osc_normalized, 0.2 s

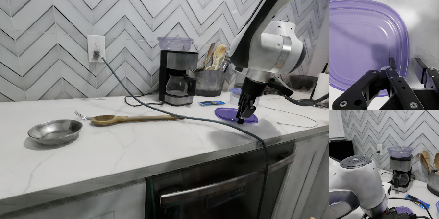R 438 -291 19, 24 -6 -97, -72 66 -22, 33. Camera 40 327 257, 79 -52 -31, -54 -84 6

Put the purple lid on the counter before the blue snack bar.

[-0.004, 0.001, 0.097, 0.000, 0.000, 0.000, -0.38]
